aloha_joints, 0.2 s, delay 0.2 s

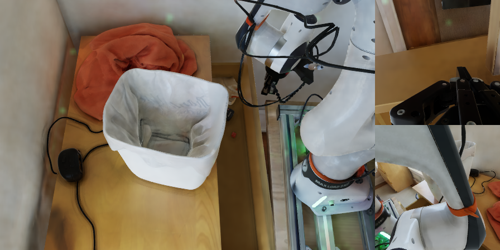R joints -72 20 8 -154 59 174 -118, 123 -343 -40, 14 2 -99, 10 99 4, 1. Camera 332 433 1022, 4 -51 -86, -100 -7 0
[-1.260, 0.342, 0.138, -2.695, 1.024, 3.031, -2.060, 0.01]

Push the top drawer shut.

[-1.320, 0.453, 0.233, -2.610, 1.110, 3.083, -2.137, 0.00]
